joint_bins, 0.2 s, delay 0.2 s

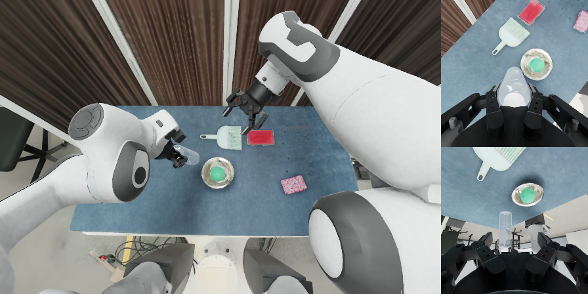R joints 10 30 -3 -88 40 84 -1, 539 -17 251, -53 56 -64, -72 -70 -1, 85. L joints -13 -21 4 -156 -18 148 6, 428 159 226, 21 -23 -95, -72 -69 1, 50. Camera 223 -1 800, 38 4 -92, 9 -100 -1

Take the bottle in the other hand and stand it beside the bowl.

125 127 127 128 126 126 125 254 136 137 123 133 148 117 115 30
